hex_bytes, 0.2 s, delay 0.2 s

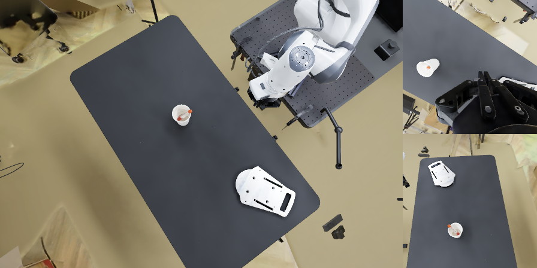R 213 955 362, -14 99 1, 90 13 -42, 7. Camera 1284, 0 97 25, 100 0 0

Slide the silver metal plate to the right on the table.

60997D96976A7495A1FF8
